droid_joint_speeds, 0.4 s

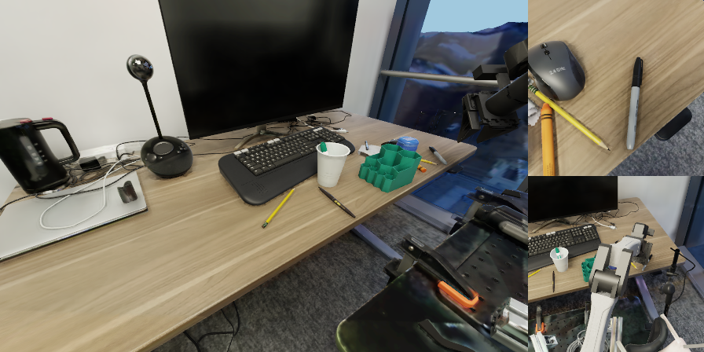R joints -35 133 104 -20 0 1, 466 -325 117, 54 -37 -76, -58 -81 -1, 48. Camera 261 450 359, 74 -41 -53, -49 -87 -2

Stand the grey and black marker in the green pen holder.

[-0.01, 0.22, 0.26, -0.10, 0.11, 0.13, 0.49]
